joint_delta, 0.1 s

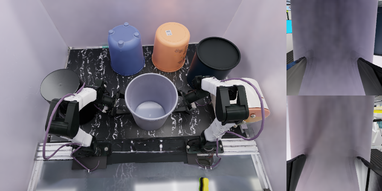R joints 4 98 51 -61 -58 72, 213 -133 122, -19 83 -52, -98 -22 1, 86. L joints -11 90 45 -42 59 -96, 208 102 124, -13 -85 -51, 99 -14 -2, 87. Camera -160 20 937, 47 0 -88, -2 -100 -1

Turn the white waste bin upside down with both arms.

R520487489542487549499 L471494495542497456501
